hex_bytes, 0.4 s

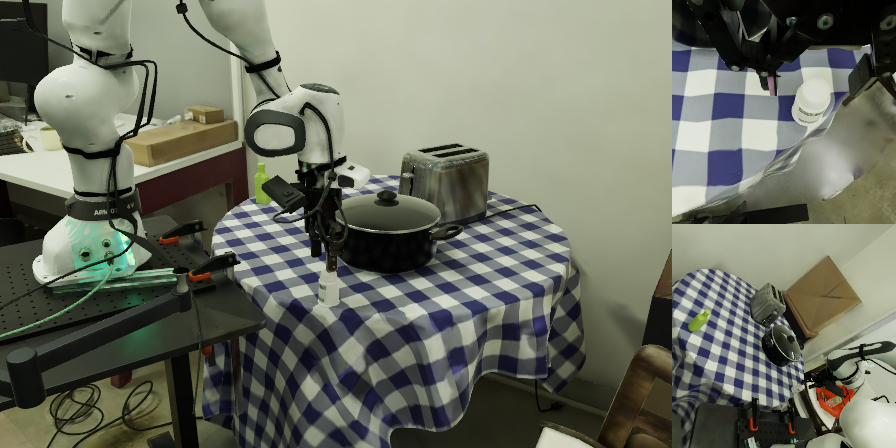R -23 520 1081, 1 100 0, 42 0 -91, 70. Camera 609, 0 38 93, 100 0 0

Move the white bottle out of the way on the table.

7FA7FA8CE800800800326
